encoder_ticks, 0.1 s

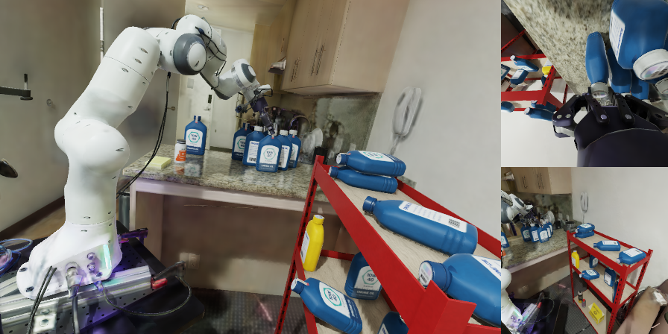R joints 0 26 14 -79 -44 112 83, 756 14 199, 31 -51 -80, 85 53 -1, 41. Camera -196 -661 342, 75 61 -27, 66 -74 15
2050,2340,2206,1144,1547,3322,2989,41

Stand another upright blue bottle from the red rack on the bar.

2046,2345,2209,1144,1539,3328,2995,1
